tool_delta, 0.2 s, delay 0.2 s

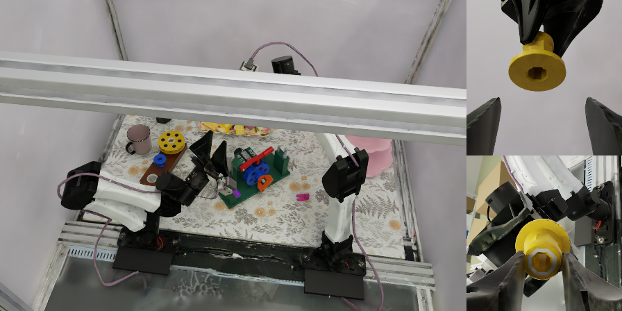R -4 849 807, -97 17 -19, 0 74 68, 27. L -46 891 759, 63 -52 58, 56 82 12, 62. Camera 1262, 0 78 62, 100 0 0

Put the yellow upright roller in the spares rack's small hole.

R499505502499499502473 L500500500500500500501
